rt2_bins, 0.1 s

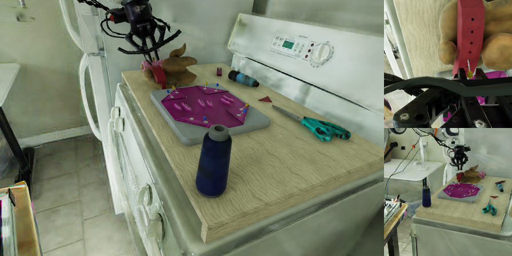R 554 285 157, 11 -40 -91, 95 -24 21, 20. Camera 217 -372 348, 52 67 -53, 81 -59 5

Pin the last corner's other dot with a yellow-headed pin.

0 128 128 128 128 128 128 200
